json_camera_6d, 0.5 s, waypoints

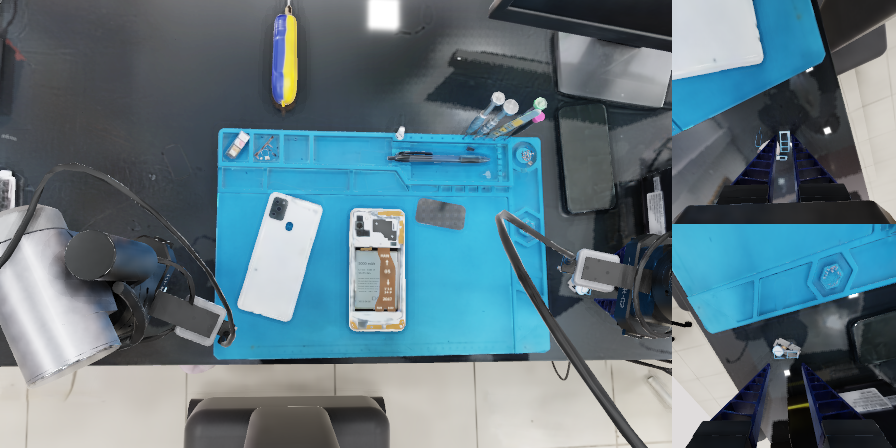R 364 80 706, -14 10 99, 23 -96 13, 46. L -227 85 658, 0 15 99, -40 91 -14, 23. Camera 693, 11 -10 -99
{"right": {"position": [0.364, 0.080, 0.706], "rotation": [-0.964, -0.244, -0.110, 0.230, -0.965, 0.127], "gripper": 0.046}, "left": {"position": [-0.227, 0.085, 0.658], "rotation": [0.917, 0.395, -0.060, -0.400, 0.906, -0.139], "gripper": 0.023}}

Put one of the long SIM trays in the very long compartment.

{"right": {"position": [0.364, 0.080, 0.706], "rotation": [-0.964, -0.244, -0.109, 0.230, -0.965, 0.127], "gripper": 0.046}, "left": {"position": [-0.227, 0.085, 0.654], "rotation": [0.921, 0.386, -0.061, -0.391, 0.910, -0.140], "gripper": 0.010}}
